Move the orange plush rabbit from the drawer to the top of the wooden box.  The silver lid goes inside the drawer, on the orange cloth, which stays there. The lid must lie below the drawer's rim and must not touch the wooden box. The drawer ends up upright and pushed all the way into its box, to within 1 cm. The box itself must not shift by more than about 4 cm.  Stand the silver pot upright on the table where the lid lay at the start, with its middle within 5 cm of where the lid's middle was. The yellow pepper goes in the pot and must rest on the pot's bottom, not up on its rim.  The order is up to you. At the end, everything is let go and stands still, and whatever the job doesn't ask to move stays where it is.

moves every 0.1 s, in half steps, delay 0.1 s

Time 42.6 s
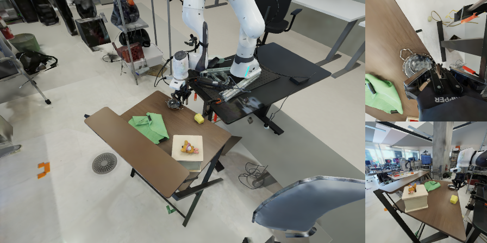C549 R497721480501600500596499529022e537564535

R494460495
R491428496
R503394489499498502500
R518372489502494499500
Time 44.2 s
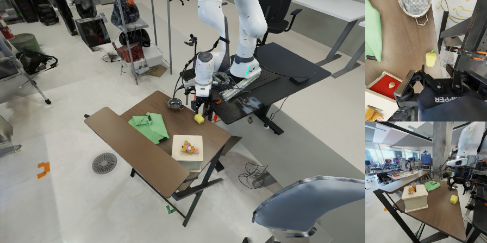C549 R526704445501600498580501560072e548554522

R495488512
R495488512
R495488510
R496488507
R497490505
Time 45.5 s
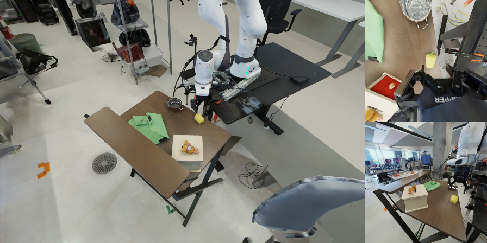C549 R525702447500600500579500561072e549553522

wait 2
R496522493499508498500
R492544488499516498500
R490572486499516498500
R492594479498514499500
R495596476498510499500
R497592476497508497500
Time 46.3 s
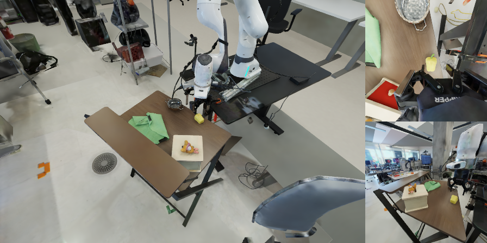C549 R524707448499600502582500557072e548555520

R498576478497506497500
R494564479496504499500
R494548481
R495536483
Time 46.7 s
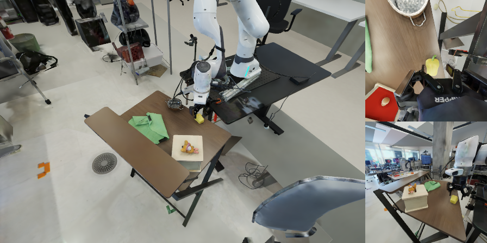C549 R524717447500600501583499556072e543562516

R497528484
R497522484
R498522486498504501460
R499522488498504501460
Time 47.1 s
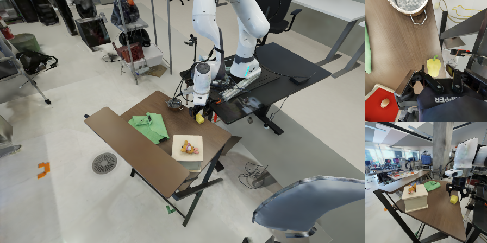C549 R524718446500600501583500556071e542564515

R500516492499502498460
R499510496499502498460
R498504499500502500460
R498500501500500500460
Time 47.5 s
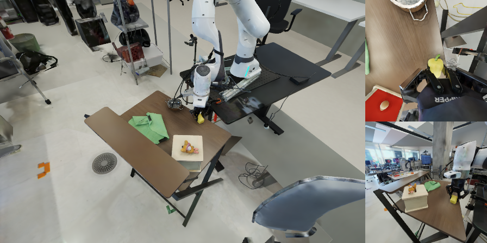C549 R524720445500600500584500555041e541565513

R501502502500500500460
R501502502500500500460
R501470502500500500460
R501440502
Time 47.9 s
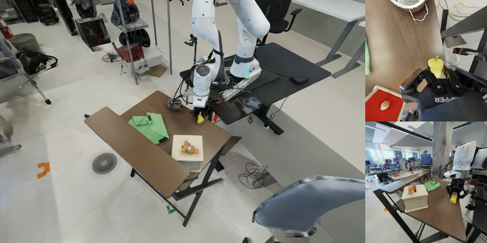C549 R524720445500600500584500554041e541566513

R499414504
R497394511
R479394543506498500490
R464402569508496500490
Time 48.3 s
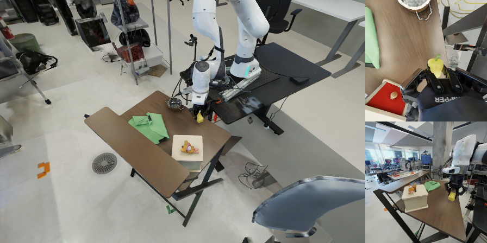C549 R522714441500600497585502553041e542563516

R445432591508496500490
R433458600508496498490
R416484614508498498490
R405498619507498496490
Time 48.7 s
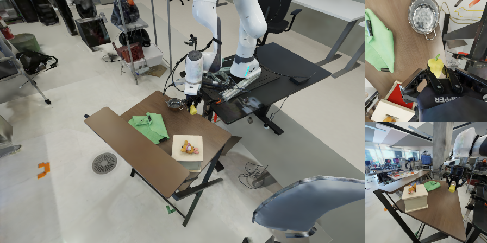C549 R512705449498600497585503553041e546556524

R391504621507496496490
R384508617505496494490
R404510592505496494490
R425510572502498493490
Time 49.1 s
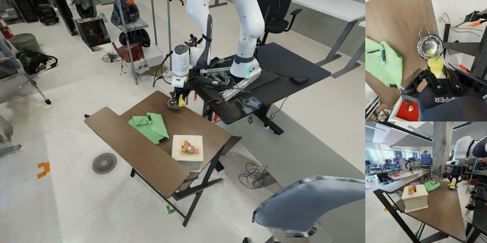C549 R493706469497600499585503553041e543557533

R463506538502496493490
R490500515502496493490
R505496503502496493490
R511492501504496493490
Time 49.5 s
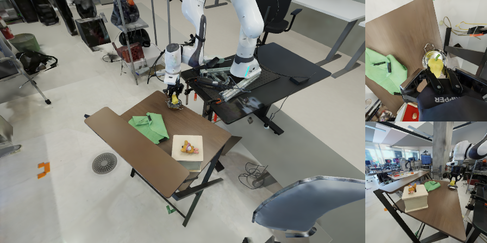C549 R484708475497600499585503553041e540560537

R511490503504498493490
R509490504504498493490
R508488500
R506490500
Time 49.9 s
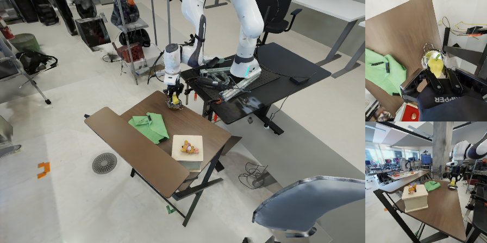C549 R485708475499600500584501554041e540561537

R505492503
R502494506
R500494506
R500494506
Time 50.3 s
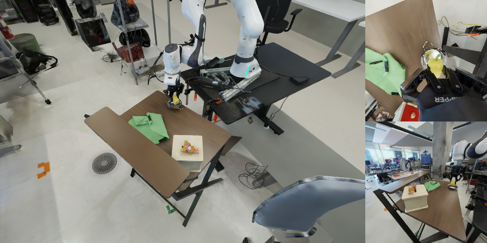C549 R486707475501600500584499554041e540560537

R500496506
R501496504
R503498503
R504500501
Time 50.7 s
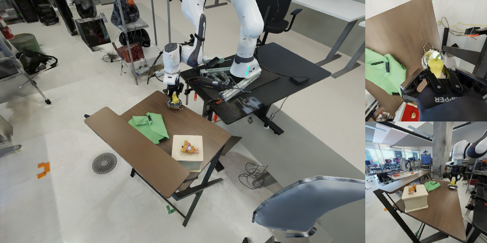C549 R485707475500600500584499554041e540560537

R506500500
R504500501
hold
hold
